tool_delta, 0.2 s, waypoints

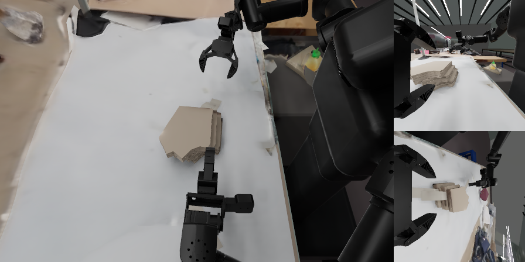R 59 754 722, -29 45 -85, -95 1 32, 94. L 35 760 395, 10 31 95, -3 95 -31, 94. Camera 894, -1 84 54, 100 1 0

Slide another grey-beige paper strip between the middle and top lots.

done
